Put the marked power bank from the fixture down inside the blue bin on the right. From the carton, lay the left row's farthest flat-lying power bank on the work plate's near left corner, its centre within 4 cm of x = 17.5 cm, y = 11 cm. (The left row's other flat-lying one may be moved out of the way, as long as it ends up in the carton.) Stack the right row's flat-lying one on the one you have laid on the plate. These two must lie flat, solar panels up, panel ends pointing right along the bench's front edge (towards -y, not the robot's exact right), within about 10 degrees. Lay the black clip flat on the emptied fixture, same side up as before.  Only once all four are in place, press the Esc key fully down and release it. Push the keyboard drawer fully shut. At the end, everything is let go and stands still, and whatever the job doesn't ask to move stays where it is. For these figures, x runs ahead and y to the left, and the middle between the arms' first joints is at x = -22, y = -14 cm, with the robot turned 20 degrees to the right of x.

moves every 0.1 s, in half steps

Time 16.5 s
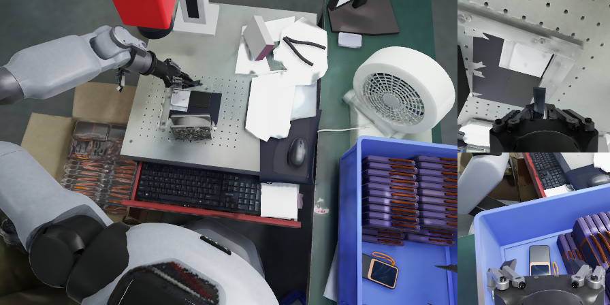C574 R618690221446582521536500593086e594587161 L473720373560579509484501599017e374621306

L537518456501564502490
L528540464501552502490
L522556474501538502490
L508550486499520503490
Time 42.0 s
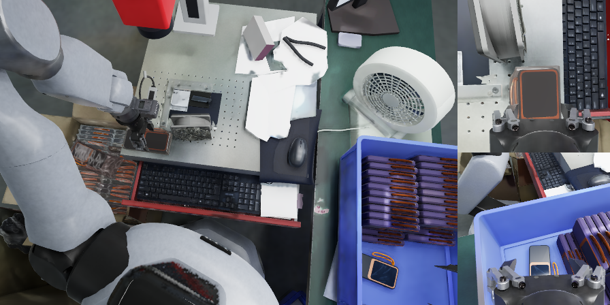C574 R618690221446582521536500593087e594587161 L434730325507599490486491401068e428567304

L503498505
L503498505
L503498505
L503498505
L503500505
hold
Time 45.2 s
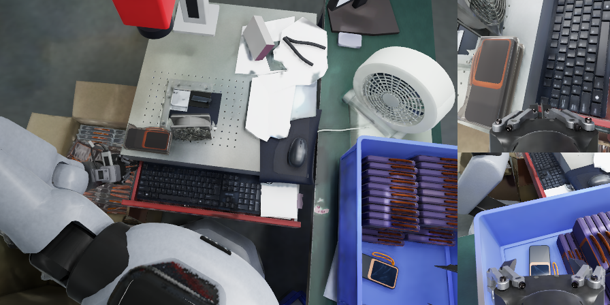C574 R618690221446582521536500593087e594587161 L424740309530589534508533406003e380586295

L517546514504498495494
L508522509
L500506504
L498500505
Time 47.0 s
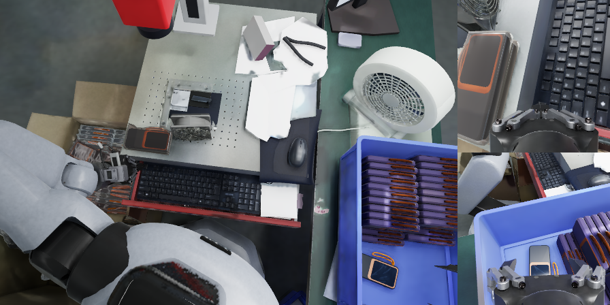C574 R618690221446582521536500593087e594587161 L426748310532589533508532405000e374596296

L502508499
L501508502
L502512499
L500510500
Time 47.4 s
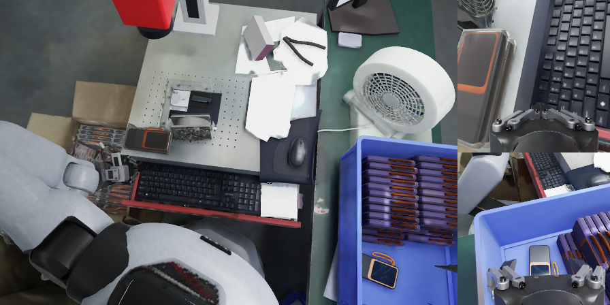C574 R618690221446582521536500593087e594587161 L426750310532589532508531405000e373598296

L500506500
L500504500
L500504500
L500504500
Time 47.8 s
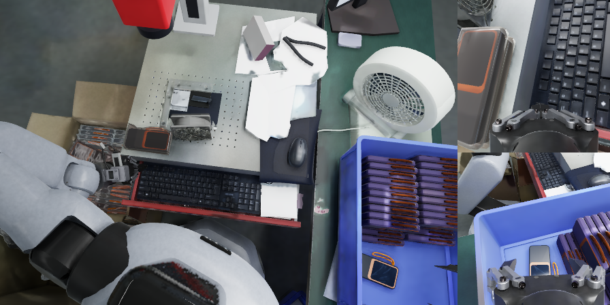C574 R618690221446582521536500593087e594587161 L426750310532589532508531405000e372599296

L500504500
L500506500
L500500500
L500500500
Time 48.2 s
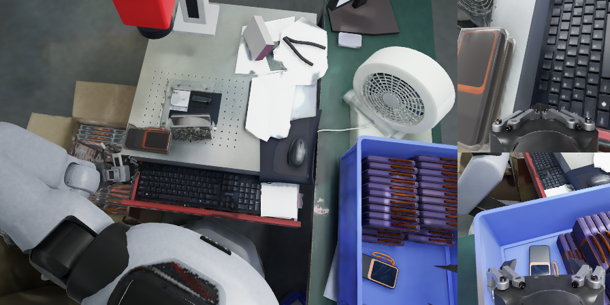C574 R618690221446582521536500593087e594587161 L426751310532589532507531405000e372600296

L499498498
L499496498
hold
hold
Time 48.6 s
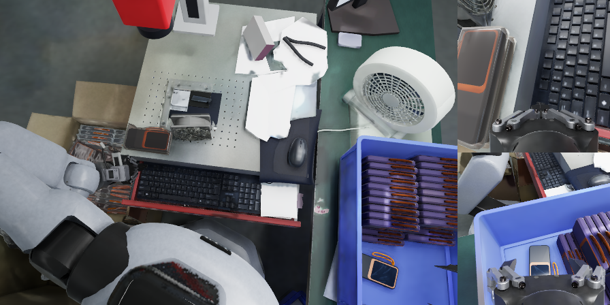C574 R618690221446582521536500593087e594587161 L426750310532589532507531405000e373598296

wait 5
L501482497
L499464494
L497440470498502497500
L493424447494502494500
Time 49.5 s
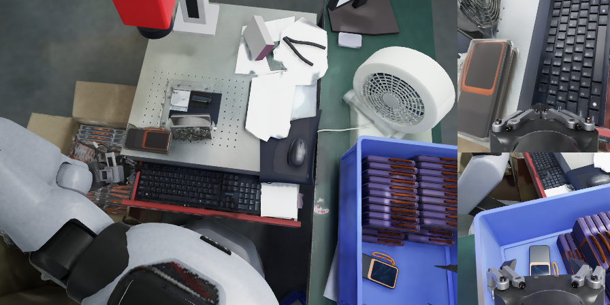C574 R618690221446582521536500593087e594587161 L426741306534589530508530405000e379589296

L484456406488506491500
L481490376482508485500
L470510361478504485500
L468512365481504486500
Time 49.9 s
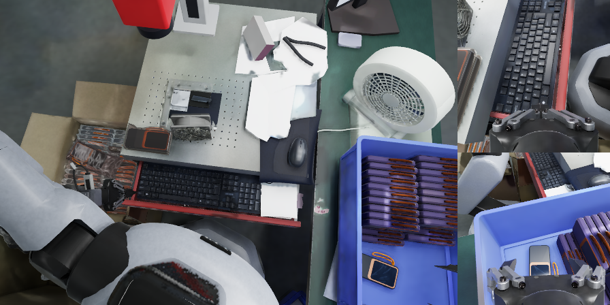C574 R618690221446582521536500593087e594587161 L424737282547586518504518402000e381588298

L473544394484504488500
L477574421486502492500
L487580477496500497500
L493576520505498502500
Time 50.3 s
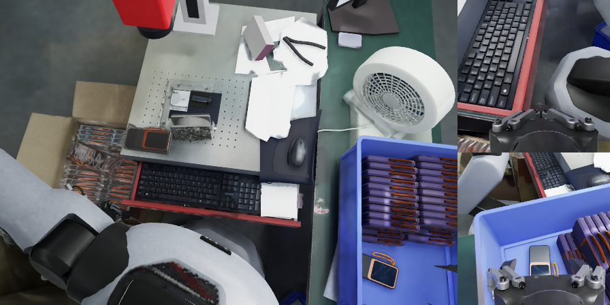C574 R618690221446582521536500593087e594587161 L421751269551585512505511401000e371604297

L505542554515496503500
L508512571519492505500
L514500582521490504500e499506503
L519498599524488502500e498510501
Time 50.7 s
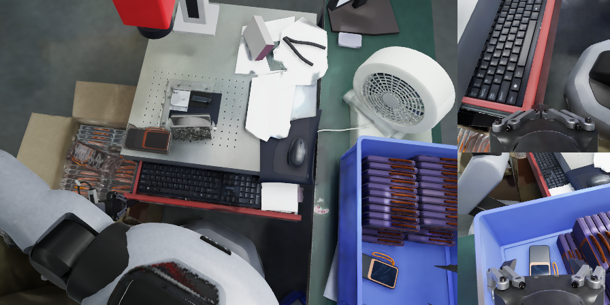C574 R618690221446582521536500593087e594587161 L422755283546585525510523403000e368609295

L518496602527490503500
L517496596525490504500
L517496591522490502500
L515494588519492501500
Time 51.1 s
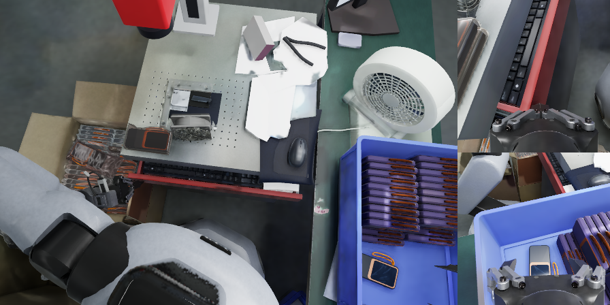C574 R618690221446582521536500593087e594587161 L424755299541582540516536408000e366611293

L511494572514496501500
L510494559509498500500
L508496546
L506496543
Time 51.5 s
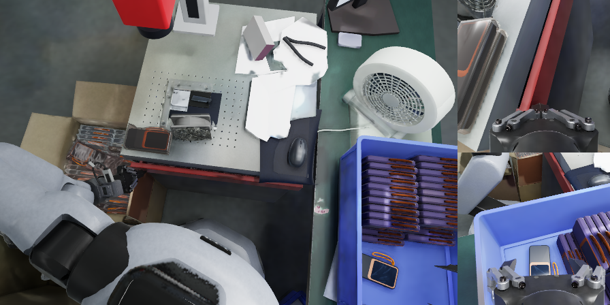C574 R618690221446582521536500593087e594587161 L426754308540581543517539410000e365611292

L501496531
L501496522
L500494521
L500494521
L498494522
L498494522
L498494522
L498494522
L495490507
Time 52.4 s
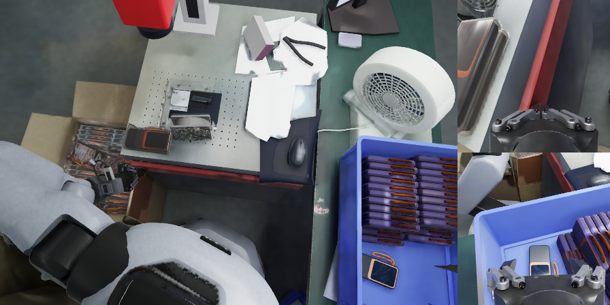C574 R618690221446582521536500593087e594587161 L426754308541581543517539410000e365611293

L491486491
L483476473503500501518
L476470456500500500518
L477470463498500501536
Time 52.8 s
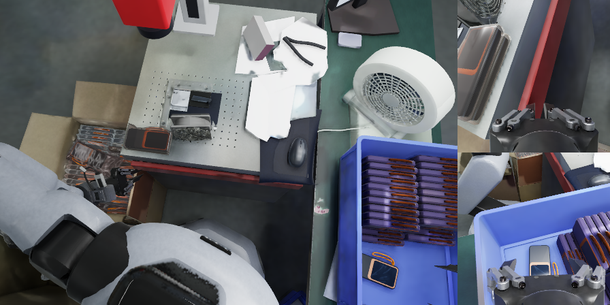C574 R618690221446582521536500593087e594587161 L423749304541580545517541411020e368606294

L480474472497500502525
L483472482500502500535
L483472482500500500524
L480474481499500503535
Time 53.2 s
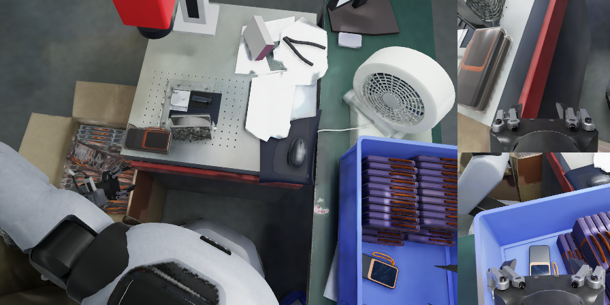C574 R618690221446582521536500593087e594587161 L419743300541580544517541410062e372600296

L483472482501500502524
L488480486500500500523
L490488487498500501512
L494492494500500500507
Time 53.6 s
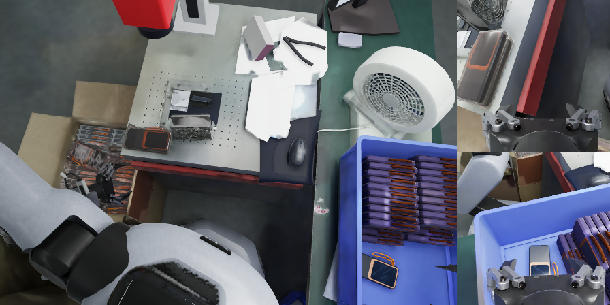C574 R618690221446582521536500593087e594587161 L417739298541580544517541410089e375597298

L498498497
hold
hold
hold
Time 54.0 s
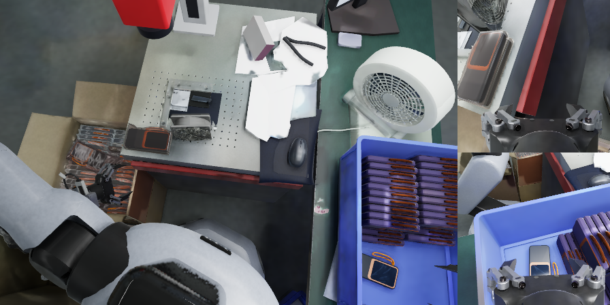C574 R618690221446582521536500593087e594587161 L417739297541580544517541410089e375597298

hold
hold
hold
hold
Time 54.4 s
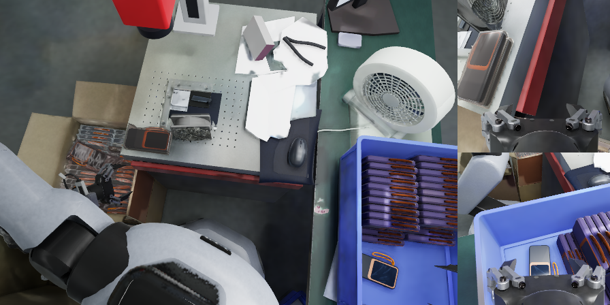C574 R618690221446582521536500593087e594587161 L417739297541580544517541410089e375597298

hold
hold
hold
hold
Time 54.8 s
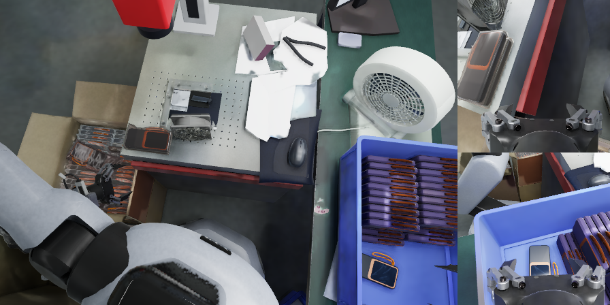C574 R618690221446582521536500593087e594587161 L417739297541580544517541410089e375597298

done
